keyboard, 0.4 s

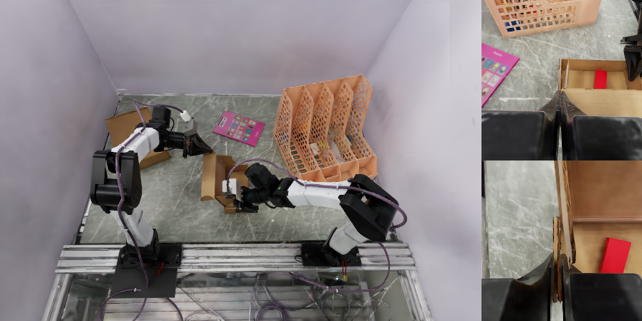R 22 899 346, -73 69 -3, -3 1 100, 8. L -82 780 520, 98 19 2, 2 -1 -100, 0. Camera 943, 3 85 52, 100 -4 0

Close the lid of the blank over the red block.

R> w2 x8 L> d2 r1 s1 j3 x1
